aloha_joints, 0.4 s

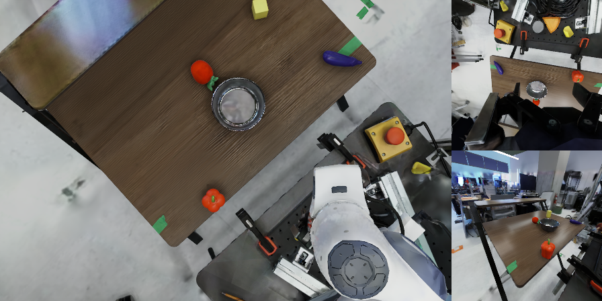R joints 2 -49 6 -160 -8 118 1, 324 4 355, 15 -18 -97, -14 97 -20, 88. Camera 457 107 1414, 3 -2 -100, -65 -76 0
[0.029, -0.862, 0.113, -2.798, -0.137, 2.065, 0.016, 1.00]

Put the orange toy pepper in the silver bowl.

[0.127, -0.375, 0.118, -2.666, -0.075, 2.351, 0.123, 1.00]
